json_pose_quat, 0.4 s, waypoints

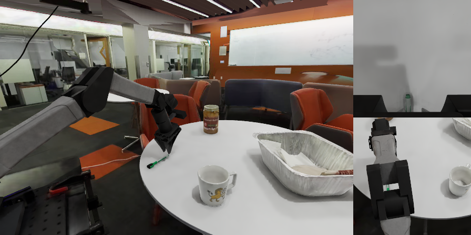R 527 204 42, 37 11 -92, 29 -96 0, 28. Camera 204 -413 419, 50 81 -31, 84 -53 -3
{"arm": {"position": [0.527, 0.204, 0.042], "rotation": [0.027, -0.970, -0.144, -0.194], "gripper": 0.028}}

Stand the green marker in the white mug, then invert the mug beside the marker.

{"arm": {"position": [0.529, 0.213, 0.020], "rotation": [0.031, -0.970, -0.144, -0.193], "gripper": 0.029}}
